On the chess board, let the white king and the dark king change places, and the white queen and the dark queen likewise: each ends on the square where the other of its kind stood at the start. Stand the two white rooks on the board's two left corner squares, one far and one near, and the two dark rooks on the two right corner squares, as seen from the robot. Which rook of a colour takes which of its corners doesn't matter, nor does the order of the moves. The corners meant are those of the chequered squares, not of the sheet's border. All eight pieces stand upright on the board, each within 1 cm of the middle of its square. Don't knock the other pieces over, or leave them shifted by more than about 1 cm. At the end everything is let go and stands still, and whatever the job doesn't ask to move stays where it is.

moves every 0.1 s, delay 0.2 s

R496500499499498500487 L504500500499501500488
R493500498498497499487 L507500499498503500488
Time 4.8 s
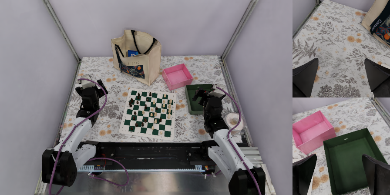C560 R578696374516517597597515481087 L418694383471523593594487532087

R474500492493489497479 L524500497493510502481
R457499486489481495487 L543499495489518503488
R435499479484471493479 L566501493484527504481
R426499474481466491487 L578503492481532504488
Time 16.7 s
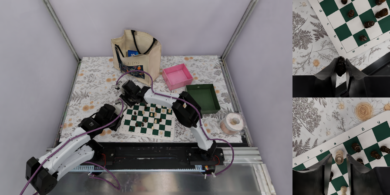C560 R464724376447577536557501582029 L455721338537578551581500441015

R577476468496520497500 L500500500499500500504
R587490466495524496500 L504495501
R588491471496527497500 L508488502
R587488474498528498500 L525485506500501499500
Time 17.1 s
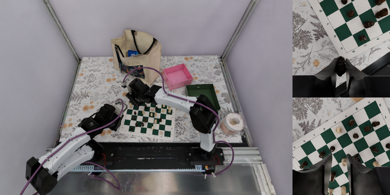C560 R483716365452579538565502576029 L455721338537578551581500441015

R586488474498529498500 L540484512501501499500
R587490473498529498500 L559488518501501499500
R588494472497529497500 L571490524502499498490
R590497470497529496500 L580488530504498496490
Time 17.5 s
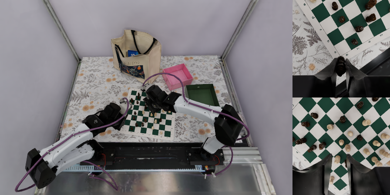C560 R507713356463581546580503560029 L465719338538580546577500436015

R591499468496528495500 L585485533505498495504
R591501466495528494500 L586483533506497493500
R592503464495527494500 L587484533506498493500
R585505465494525493500 L585493530505499495500
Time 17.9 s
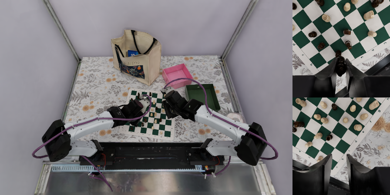C560 R532712348474582552592505539029 L490720345538581544575500434015

R577506466493522493500 L583500529504499496500
R556506473493516493500 L577511526503499497500
R539508478493511493500 L572519524502499498490
R522507483494505494500 L552525519502499498490
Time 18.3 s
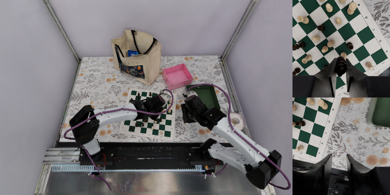C560 R554710341487582555598505517029 L517722353542579544574499432015

R514507487495502495500 L537528515502499498504
R511505490496502496500 L519523510503499498500
R510504492497502496500 L512517508503498497500
R510503493497502496500 L509507507503498497490
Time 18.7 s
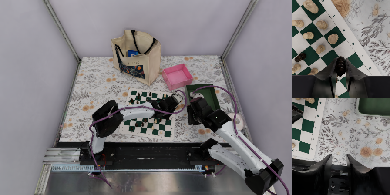C560 R557711339489584554599504514029 L529733357541580543573500432015

R509503493498502496500 L505504505503498498490
R509502494498502497500 L501505503502499500504
R507501496499501497500 L499507502
R505501498 L497508501
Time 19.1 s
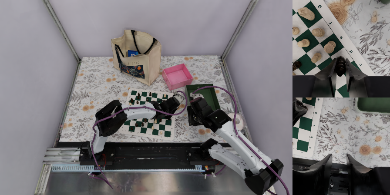C560 R558712337491585552599502514029 L532733358544577546573498432015

R503500500 L496508501500499502490
L496508501
L495508501500499502504
L495507501
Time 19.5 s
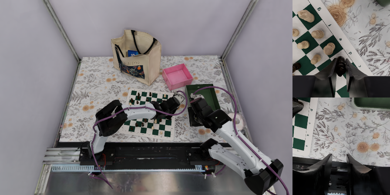C560 R559713337493586551599500513029 L532734358545577546573498432015

L496505500
L499501501501499501490
hold
L500499501500500500504
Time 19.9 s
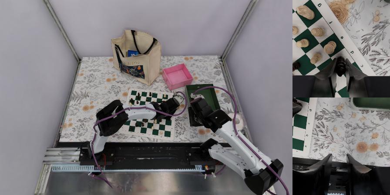C560 R560713337494586551599500513029 L531735358543578546574499432015

hold
hold
L501500497500500500490
L502502495
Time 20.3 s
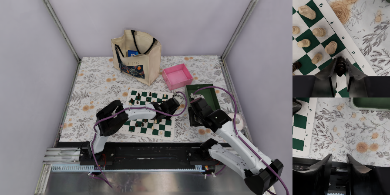C560 R560713337494586551599500513029 L531736358542578546574500433015

L502504495499501501504
L501507496
L500506498
L500504499500501500490
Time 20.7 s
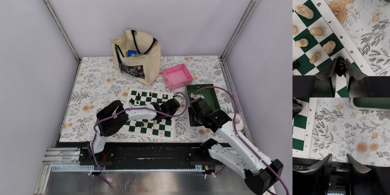C560 R560713337494586551599500513029 L531736357542578546573500432015

L501501499500501500516
L500500499500501500516
L500501499500501500515
hold
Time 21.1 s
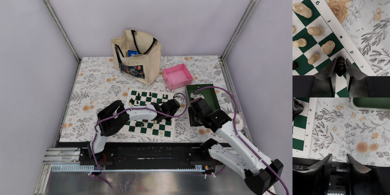C560 R560713337494586551599500513029 L531737357542578546573500432029

hold
hold
hold
R504500500501503501500 L500496499
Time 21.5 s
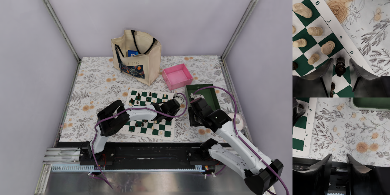C560 R560713337494586551599500513029 L531737357542578546573500432030

R509500500501506501500 L500492499
R513500499500509501500 L500474499
R516502497499510501500 L500456499
R512504496498507500500 L501439502499499500500
R507505494497504499500 L505421505499497498500
R503506493496502499500 L504429513495489499500
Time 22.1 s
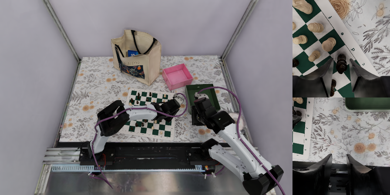C560 R563710338496583555600502504029 L530735357539581545573502432030

R503507493496501499500 L498448519491481502500
R503507493496501499500 L492484523486474505500
R503507493496501499500 L485522525482470510500
R502506493496501499500 L477541519483473513500
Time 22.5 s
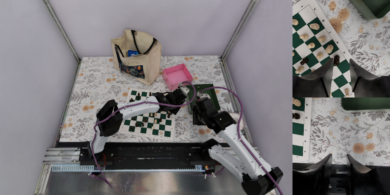C560 R564710338497583555600502503029 L539713362542578547579495439030

R502504495 L476537512487479511500
R501502497 L481513505493486506500
R500502499 L490493505498491501500
L495486507501494499500
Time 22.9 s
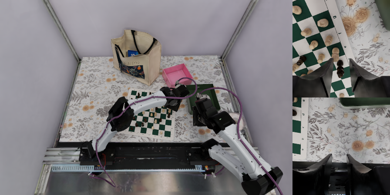C560 R564712337498585553600501503029 L534728365522589540590497456030

L495487508501495500500
L495488508501496500500
L496489507501496500500
L495494506
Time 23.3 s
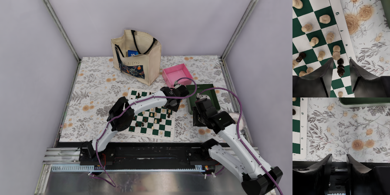C560 R564712336498585552600501502029 L534726365522589540591497459030

L495498503
L498499500
hold
L502498500
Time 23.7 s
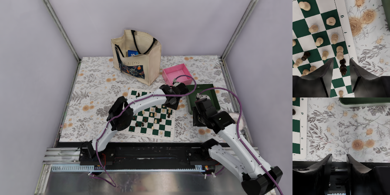C560 R564712336498585552600501502029 L532725367519589541592498462030

L502498500
L502498500
L502499499
hold
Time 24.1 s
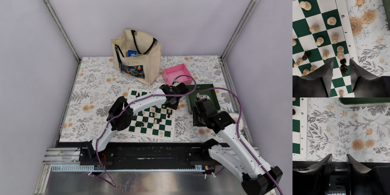C560 R564712336498585552600501502029 L532725367519589541592498462030

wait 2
L501503499
L500506499
L499512500500501501500
L499517499
L497520498498501503500
L497523498498501503500
L496524498498501504500
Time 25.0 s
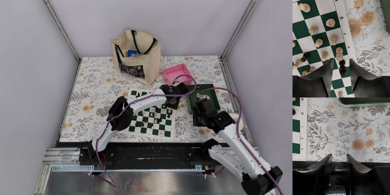C560 R564712336498585552600501502029 L533725367520589542592497462030

L497525497498501504500
L496528497497501505500
L495529496497501505500
L495527497497501504500
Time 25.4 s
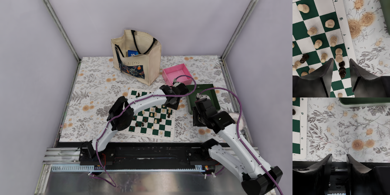C560 R564712336498585552600501502029 L533726368520589542592497462030

L495523496498501504500
L496520496498501503500
L496519496498501503500
L495519497498501504500
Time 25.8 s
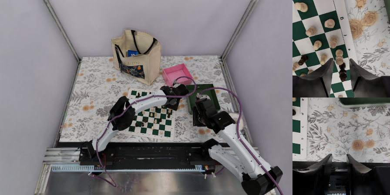C560 R564712337498585552600501502029 L533729368520589541592497462030

L495519496498501504500
L495517497498501503500
L496512497498501503500
L498505499
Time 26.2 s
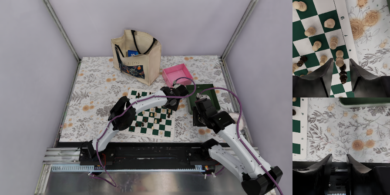C560 R564712337498585552600501502029 L532732367518590540592499462030

L502499500
L502496501
L502496500
L502496500
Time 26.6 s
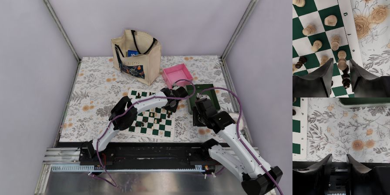C560 R564712337498585552600501502029 L531734367516591539592500461030

L502496500
L502496501
L502496500
L501498499
hold
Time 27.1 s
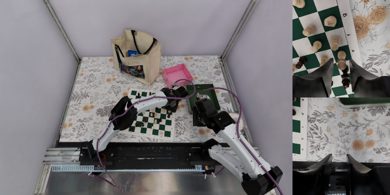C560 R564712337498585552600501502029 L532733367517590540592500461030

L499501499
hold
hold
hold
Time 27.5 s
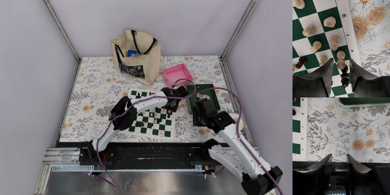C560 R564712337498585552600501502029 L532733367517590539592500461030

hold
L500500500500499499478
L500500500500499499478
L500500500500500500484
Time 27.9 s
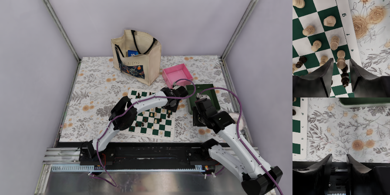C560 R564712337498585552600501502029 L532733367517590539592500461025

L500501500500500500494
L500500500501500500494
L500500500500499500494
L500496500
L499492501
L498473500
L497455499501500500490
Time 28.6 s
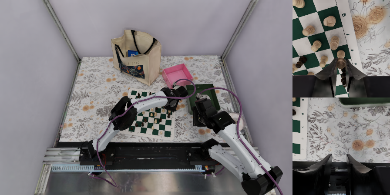C560 R564712337498585552600501502029 L532733367517591539592500461015

R497500501 L482439492501503499490
R495499503500498500500 L466433485500505500490
R481499510500494500500 L441442473500508501490
R468498517501490500500 L427450468501511500490
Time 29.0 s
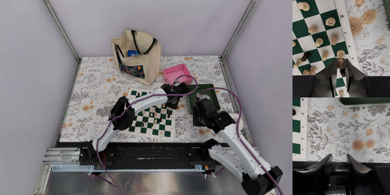C560 R564712336498585552600501503029 L530722365518590539592499460014

R448496528501484501500 L417469465501513500490
R436490538503482502500 L422482468502515498490
R428486546505481503500 L427491471502516497490
R423485547506479505500 L430495471502516497490
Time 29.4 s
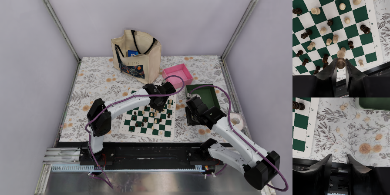C560 R552715340493589546598498519029 L505711354519592536587501451014

R422487546506477505500 L431500470503517496490
R421486544506475506500 L431504469503517496490
R420493543504474505500 L437512471503516497490
R420501541503472504500 L444517475502515498490
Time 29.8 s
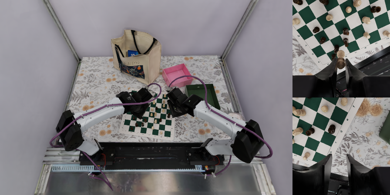C560 R530715354484589544593498538029 L480711343524591533580500440015

R420509539502472504500 L464516483502513498490
R420514537502471504500 L479513489501510499490
R428512532502474505500 L494507495501508499490
R436509528503476505500 L500505498500505499490
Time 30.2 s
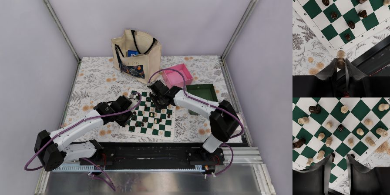C560 R508721366475589537581499558029 L464715336528590532574500433015

R455501519503482505500 L501503500500503498490
R468494512503486504500 L500503500
R480490505502491504500 L500503500
R486488503502493504500 L500503499
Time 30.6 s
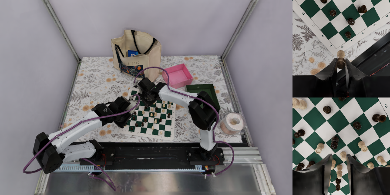C560 R494727373468589533570499571029 L464715336530590531572500431015

R489490501501495503500 L500502499
R490491500501496503500
R491491500501496503500
R491492500501496503500
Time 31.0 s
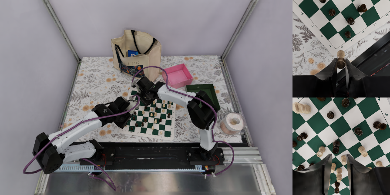C560 R493727374466588533569499573029 L464716336531590530571499430015

R492493500501497502500
R494494500
R497497500
hold
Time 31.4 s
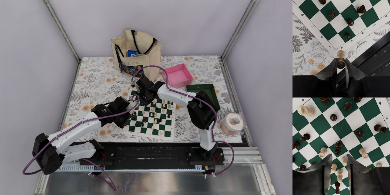C560 R490725374463587533567500575029 L465716336532590531571499430015

hold
R502501500
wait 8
R501505499
R502509498498500499500
R502515498497500498500
R502520498497500497500
R502521498497500497500
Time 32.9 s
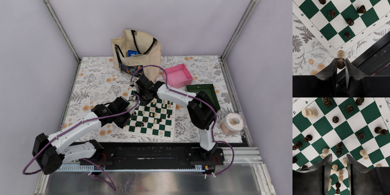C560 R490725374463587532566500575029 L465716336532590531571499430015

R502518499497500497500
R501514499
R500512500
R500511500499500499500
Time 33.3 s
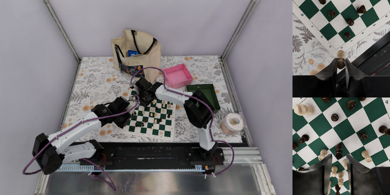C560 R491731373467590529566500575029 L465716336532590531571499430015

R500511500
R500511500499500499500
R499508500
R499506500
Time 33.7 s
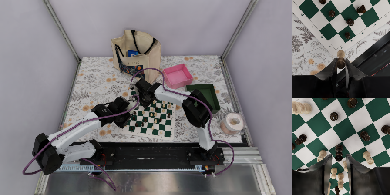C560 R491733373468590528566500575029 L465716336532590531571499430015

R499504501
R499502501
R499502501
R499502501
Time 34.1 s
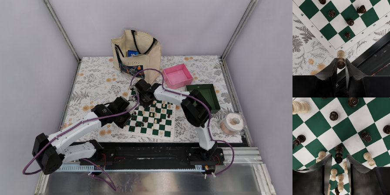C560 R491734373468591528566500575029 L465716336532590531571499430015

R499502500
R500502500
R501502499
R501502499
R501502499
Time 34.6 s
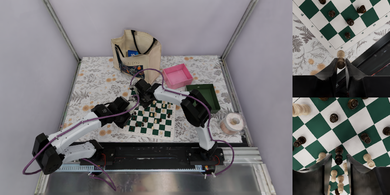C560 R490734373468590528566500575029 L465716336532590531571499430015

R501502498
R501501499
hold
hold
hold
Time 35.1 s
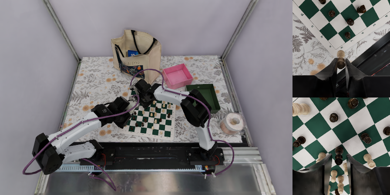C560 R491734373468590528566500575029 L464716336531590531571499430015

R500500499500500500480
R500500499500500500480
R501500500500500500485
R500500500500500500495
hold
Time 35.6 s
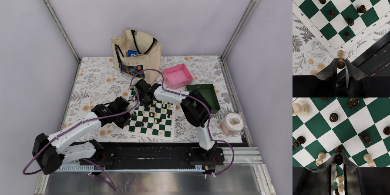C560 R491735373468590528566500575013 L464716336531590531571499430015

hold
R500496500500500500504
R500492500
R502474499500502500500
R504457499
R517443498500511501500
R528433497501519502500
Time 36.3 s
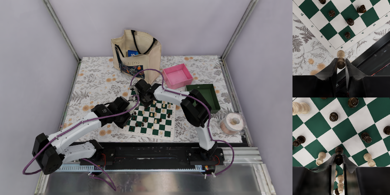C560 R491733372469591527566500575013 L464716336531590531571499430015

R550441493502532502500
R567454493503542502500
R581474492502549500500
R585488492501552499500
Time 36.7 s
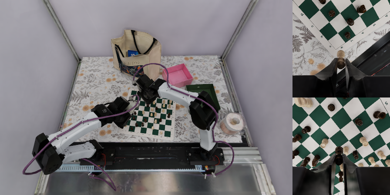C560 R499719370472590533579502562013 L464716336531590531571499430015

R575493494501549499500
R566494495503545500500
R548496498503534500500
R534498500504525499500
